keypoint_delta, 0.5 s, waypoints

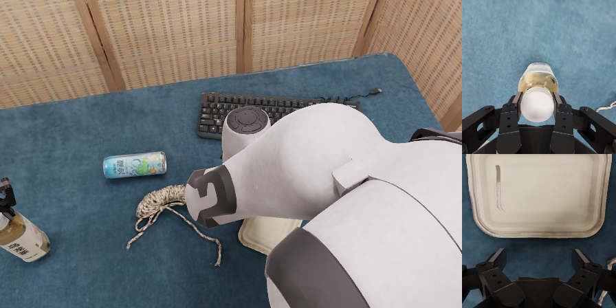R 28 850 384, 0 100 0, -44 0 -90, 85. L -448 694 276, 0 100 0, 83 0 56, 37. Camera 879, 0 86 52, 100 0 0

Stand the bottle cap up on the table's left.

R501503501501499505498500496 L499515501490500493507500505
